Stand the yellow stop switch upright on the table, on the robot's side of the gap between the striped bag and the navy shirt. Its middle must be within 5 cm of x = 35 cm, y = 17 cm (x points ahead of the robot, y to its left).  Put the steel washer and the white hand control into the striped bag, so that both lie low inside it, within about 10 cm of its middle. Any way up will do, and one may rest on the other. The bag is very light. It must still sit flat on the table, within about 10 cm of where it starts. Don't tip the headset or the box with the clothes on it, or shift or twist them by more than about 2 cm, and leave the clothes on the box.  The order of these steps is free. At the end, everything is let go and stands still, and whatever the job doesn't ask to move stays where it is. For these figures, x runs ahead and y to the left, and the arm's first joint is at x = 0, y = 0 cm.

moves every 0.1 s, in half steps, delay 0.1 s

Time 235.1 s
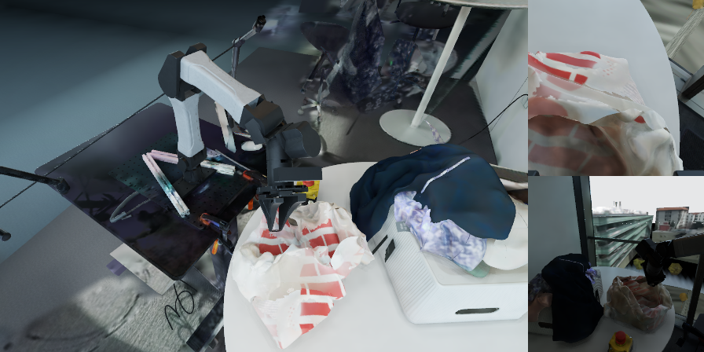C544 R502631339505567426406479474020

R515650465507498508490
R515646470505498507490
R517614475
R522586480
R519570485
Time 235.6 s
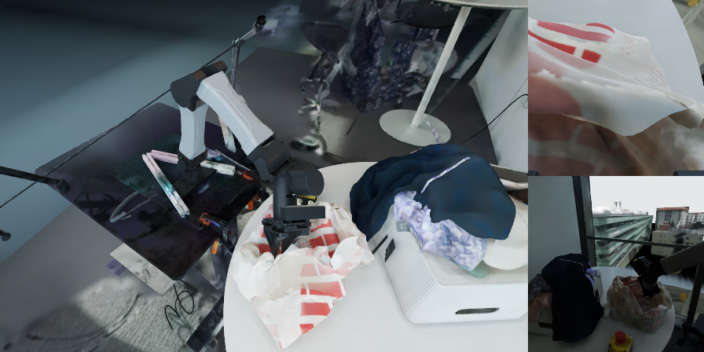C544 R506653333503568426406476474020

R512568490
R501560498506498501490
R493554505509498505490
R489548508509498505490
R488546510508498506490
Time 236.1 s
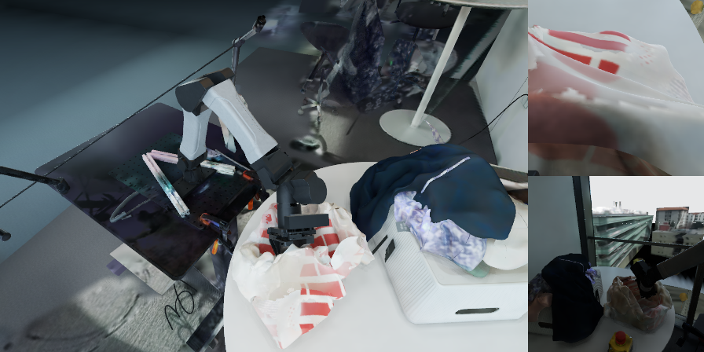C544 R508655330505566425406479475020

R487546512510498507490
R487548513510498507490
R487544513510500507490
R490530511508500506490
R498510504
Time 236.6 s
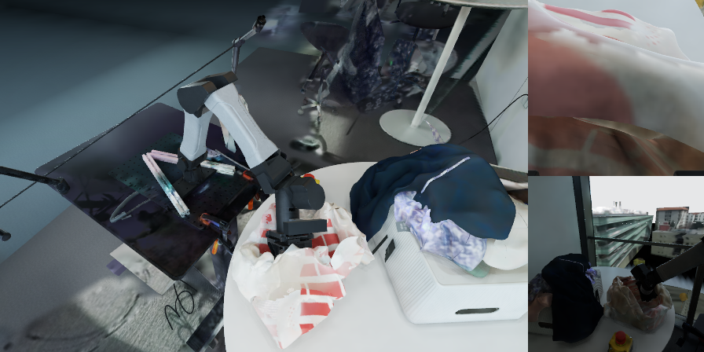C544 R507661331504568427406477473020

hold
R500494500
R500494500
R500494500
R501494498
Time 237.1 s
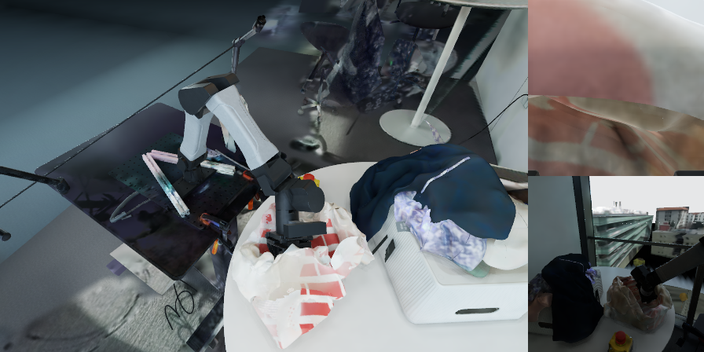C544 R507662332504569428407476473020

R502494496
R504492497
R504492496
R504492496
R504494497
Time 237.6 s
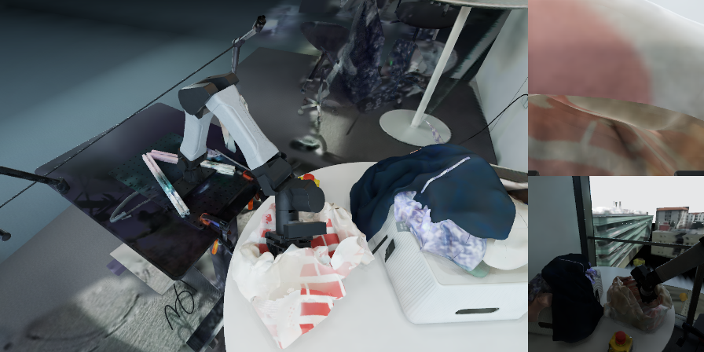C544 R507662331503569428407476473020

hold
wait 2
R500498500498500499514
R500500500498500499513
R500500500498500499513
hold
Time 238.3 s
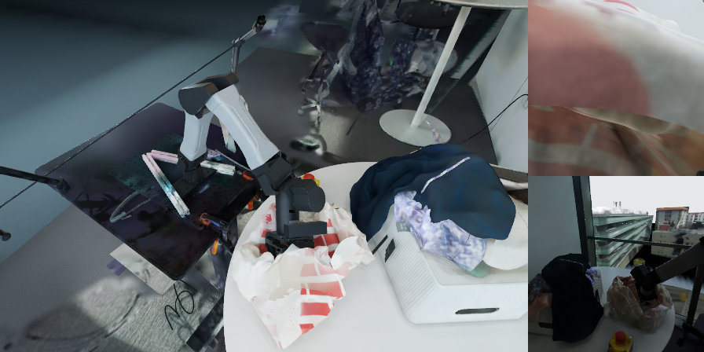C544 R507661331504569428407477473032

hold
hold
hold
R492474507
R485450517
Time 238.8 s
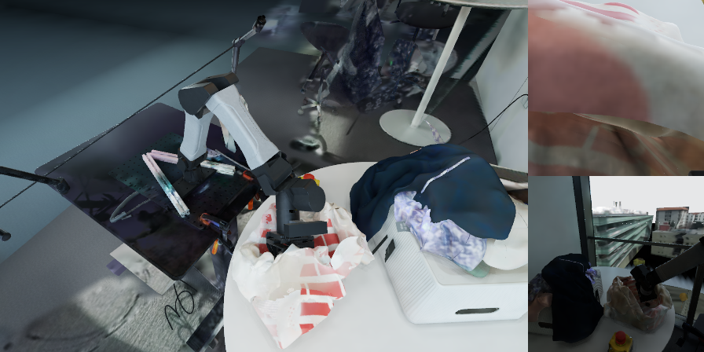C544 R507661331504569427406477473032

R473402531
R463362542
R459344560
R462340570
R476372609508496511510
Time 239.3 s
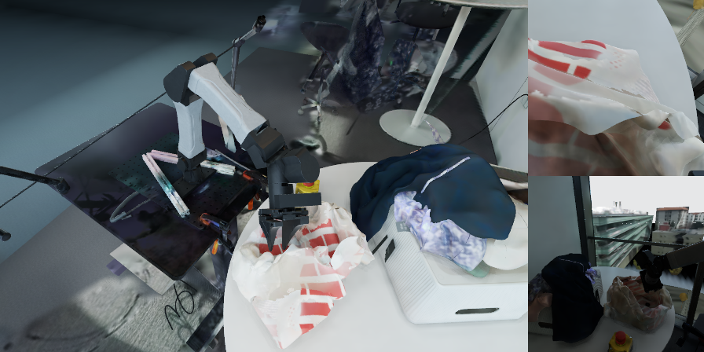C544 R503636337507566425405481474032

R484410642515492519510
R494464672528478532512
R498500681538470544506
R498518681544464551512
R503524679548460556506
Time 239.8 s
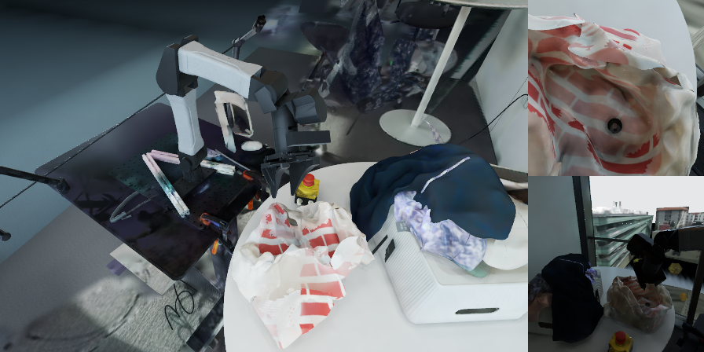C544 R508623362511573433412476459051

R504534682551456555510
R501536684551456555505
R491536686551456550509
R489532685548456547505
R481534683548456542506
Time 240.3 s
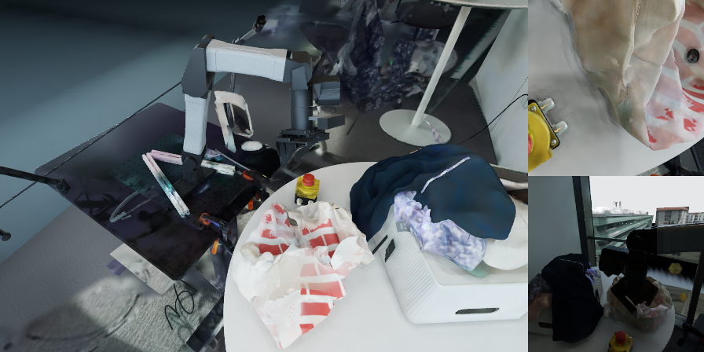C544 R514627400506591459441470425067

R477536683548456538500
R467538680549458536500
R463540679547460535500
R456544675545460534500
R453548673545460536500
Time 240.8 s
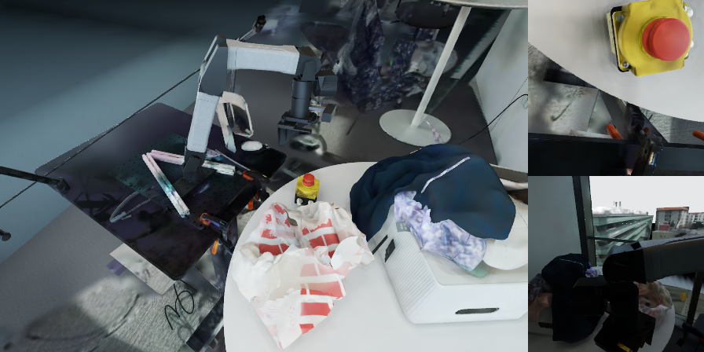C544 R510634430496598482467482407069

R438558657538462540500
R426570642533464541500
R419572607524470541500
R417570579516476539500
R435556552509482531500
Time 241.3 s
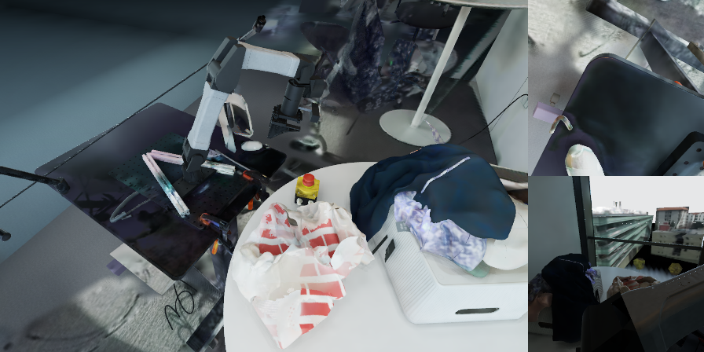C544 R499645457477597498492496400069

R452544536506488523500
R470528523506492514500
R482518513504494511500
R489512508503496508500
R492510507503496508500
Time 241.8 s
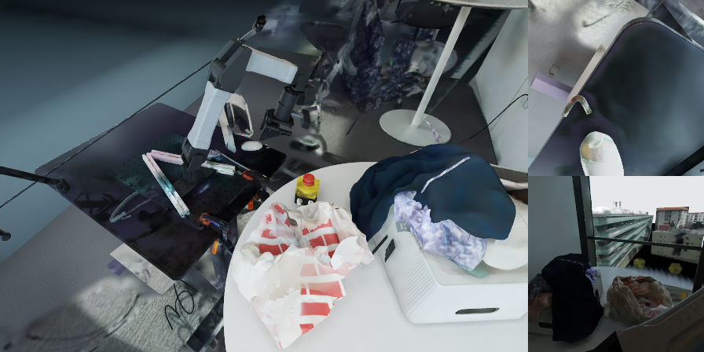C544 R492651462468595499497498400069

R490510506503496508500
R490510506503496508500
R491508504501496507500
R494504504
R495500502
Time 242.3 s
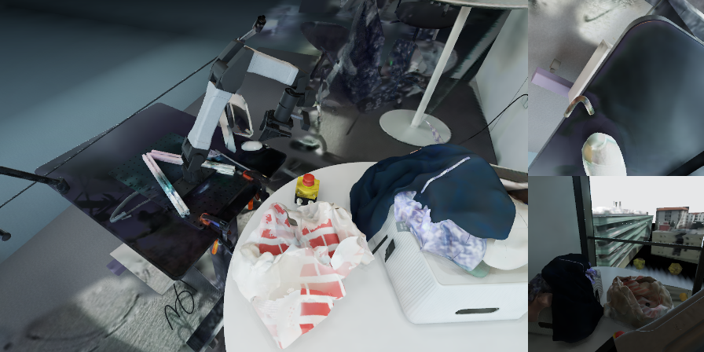C544 R491652463466594499499499400069

hold
hold
hold
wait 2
R491522509499488506500
R482546518500476513500
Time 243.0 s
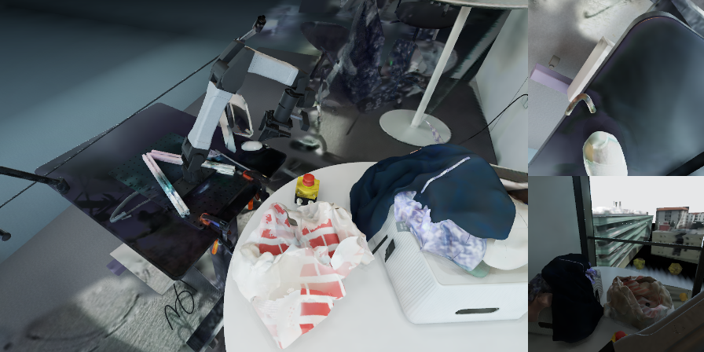C544 R491652463465593499500499400069

R472570520502472514500
R467582517503474513500
R473570509505486503500
R480560503505494498500
R496540504504498496495
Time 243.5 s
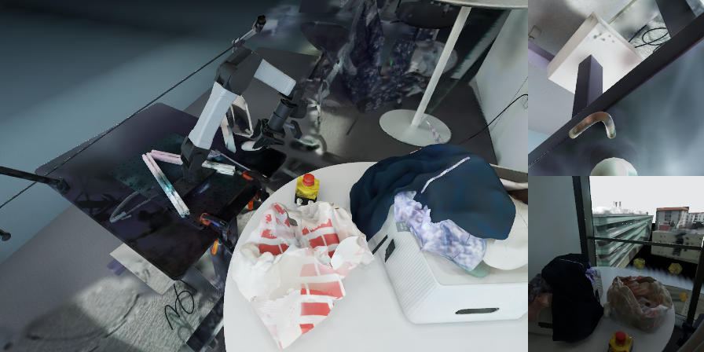C544 R482665465455589492514498401069

R507526508505500494495
R512516508505500494500
R508512506504500496500
R506510505
R504510504
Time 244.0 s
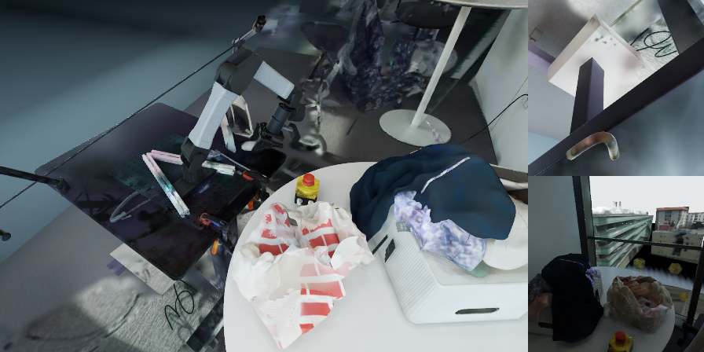C544 R483667465457590493514499401064

R504508502
R502506501
R498504499
hold
hold
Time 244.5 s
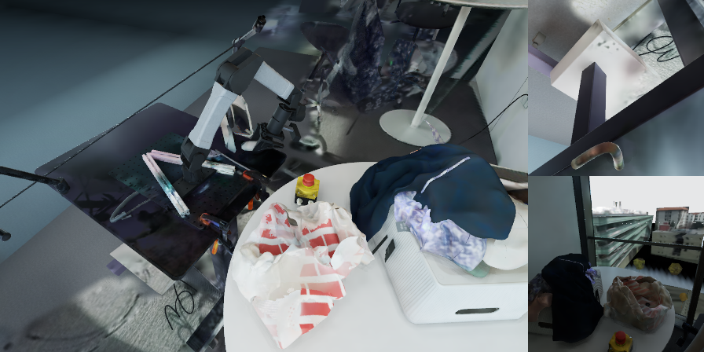C544 R483668466458590494514500401064

hold
R500500500498500499467
R500498500498500499467
R500500500500500500480
R501498498498500499495
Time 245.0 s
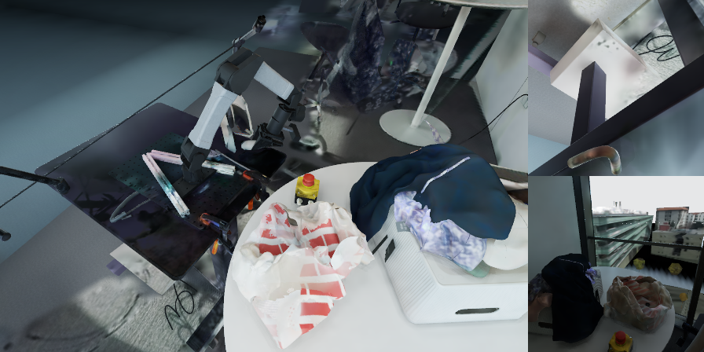C544 R483668466458590494515500401036

R501498498498500499495
R501498498498500499495
R501498498498500499505
R501498498
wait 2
R521482497498500499490
R540466496499502497490
R581440483499514488490
R607420467501526480490
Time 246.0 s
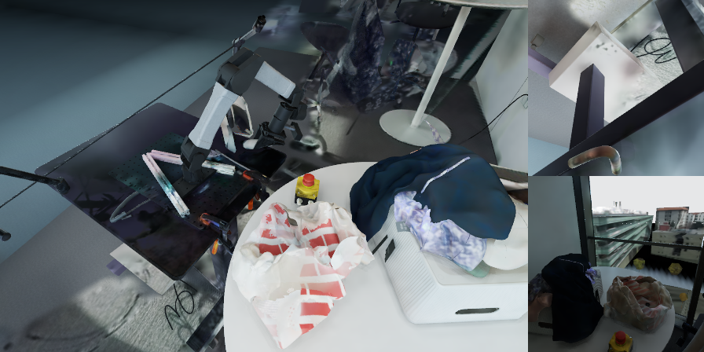C544 R488666467461592494514500401036

R614406430495538475490
R606398406490544470490
R570394381481546470490
R545382368478546469490
R527374359474546467490
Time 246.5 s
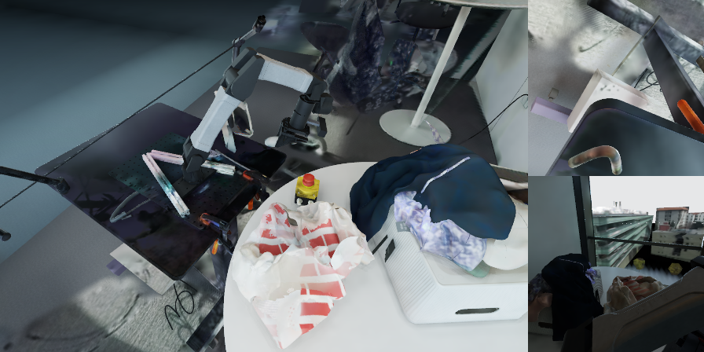C544 R509652450477597498487494401036

R519378353472548466490
R512390347470550467490
R512398344468550466490
R505406339464552464490
R502410337464554461490
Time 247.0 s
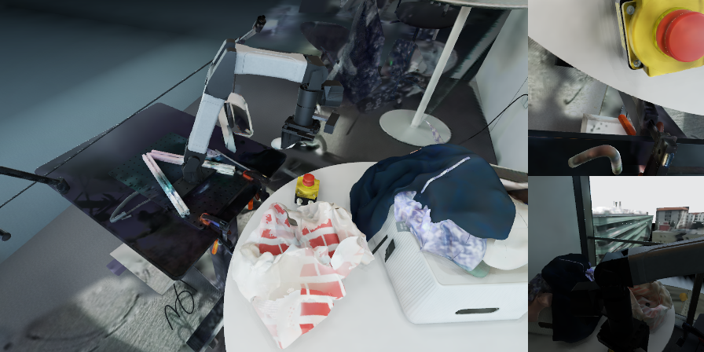C544 R513634422493599485455484412036

R491418332461558458490
R485426331460560455490
R474444330456562453490
R471458333456562453490
R472466333455562452490
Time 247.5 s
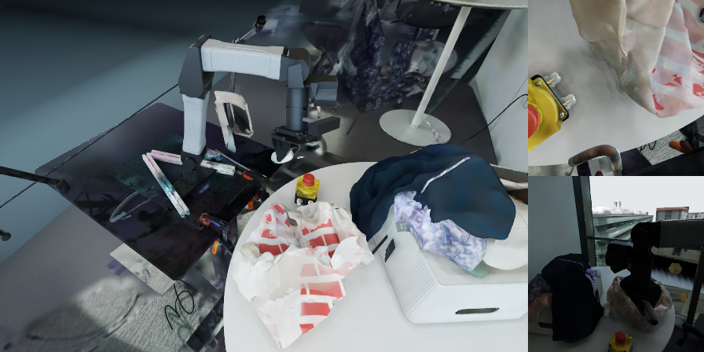C544 R508625393504594466425480437036

R476468331452562449490
R485476331456556451490
R488484333458548454490
R501496352467532463490
R509506372474518471490
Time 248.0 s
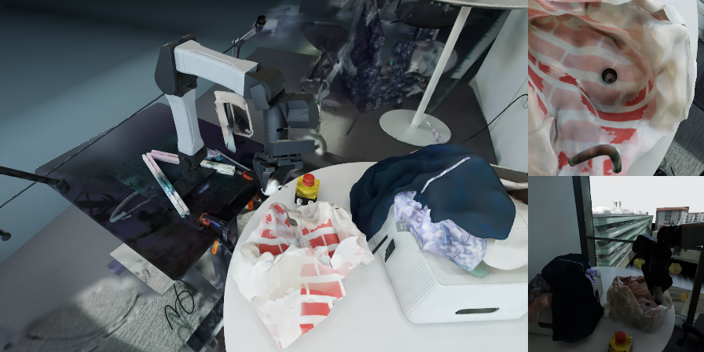C544 R500626363504583445404487473036

R516502407480506478490
R521500428486500484490
R521498454490496488490
R516498472493496492490
R511494483495496493490
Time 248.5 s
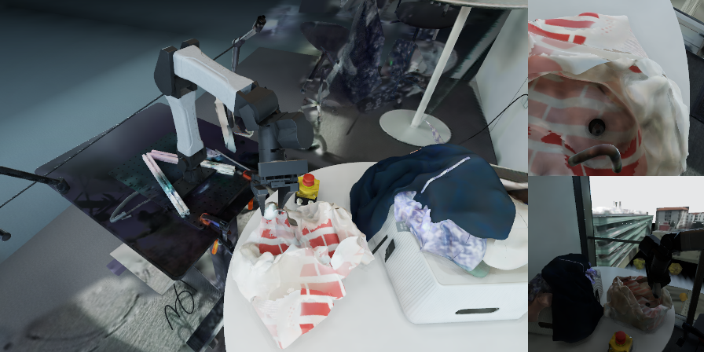C544 R500629349507578438402493480036

R507492486496498494490
R506492488496498494490
R505492489496500494490
R505492489496500494490
R502494492
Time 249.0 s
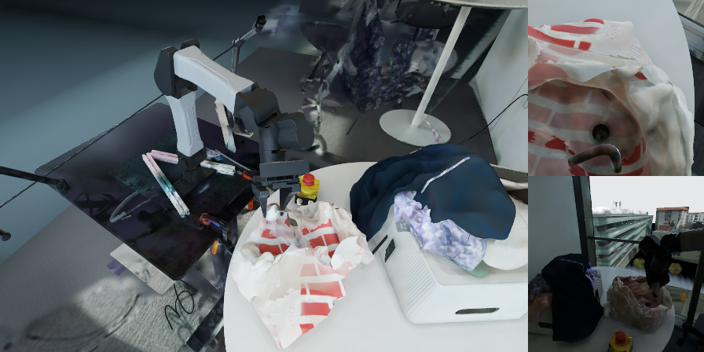C544 R501629348509577437402494479036

R500496496
R498496499
R499496502
R499494502
R499494502
R499494502
R499494502
R499494502
R499494502
R499494502
R499496502
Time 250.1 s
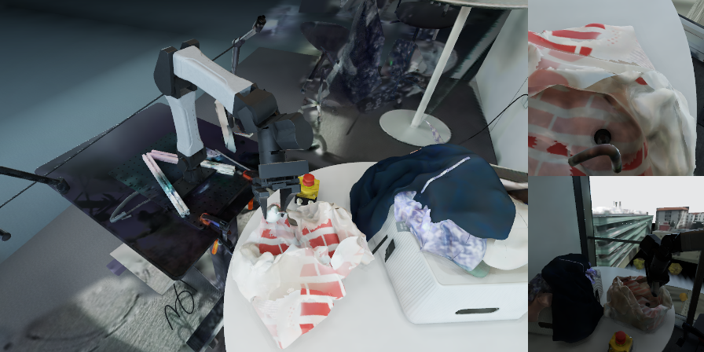C544 R501629347510577436402496479036

hold
hold
hold
R504524493
R511548483
R517582471
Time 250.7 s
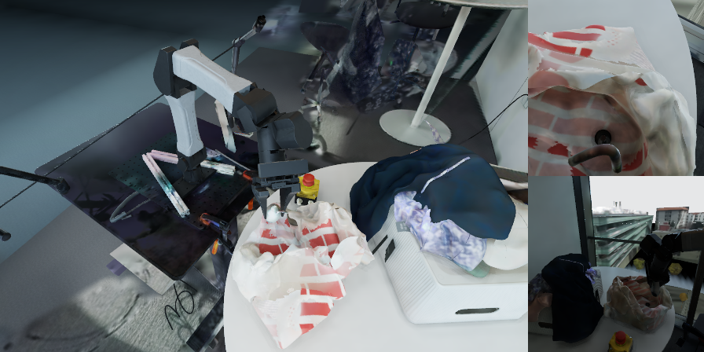C544 R501629347510576436402496479036

R526608457
R530620450
R532618451
R531590457
R532568460496498496490
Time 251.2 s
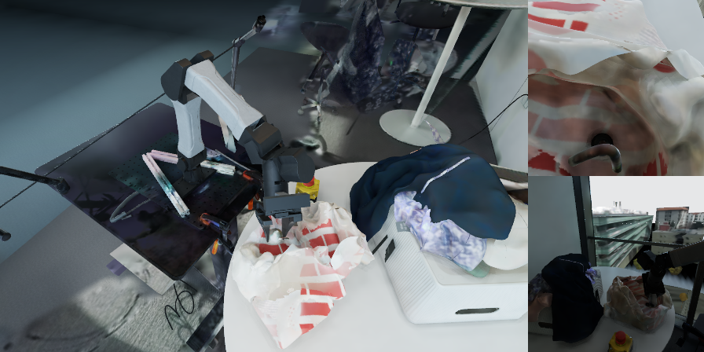C544 R503650342508578438402494480036

R529552465496498496490
R522548471
R512540481
R504534488
R501528494
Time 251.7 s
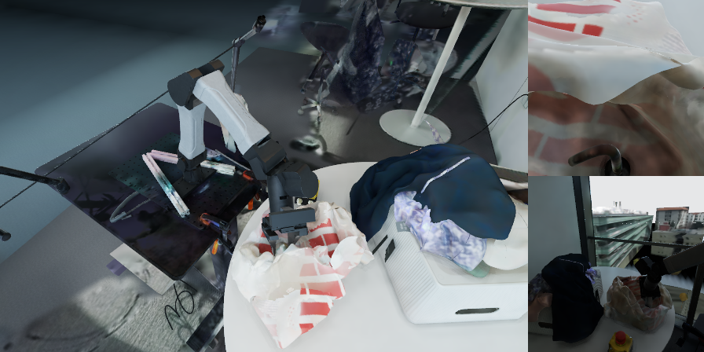C544 R507654338510576436402496480036

R501526494
R498526495
R497528496
R497524496
R498516499
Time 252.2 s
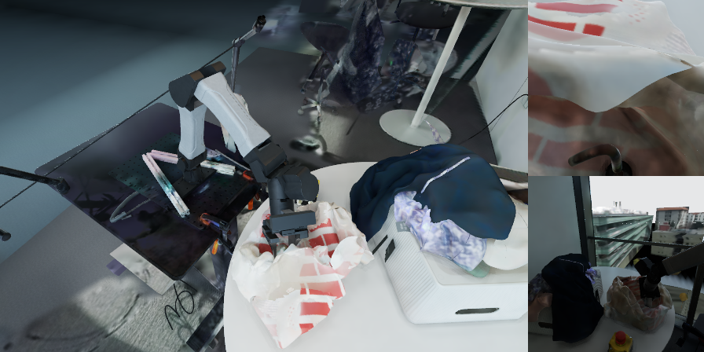C544 R507657337510576436402496479036

R500506500
hold
hold
hold
hold
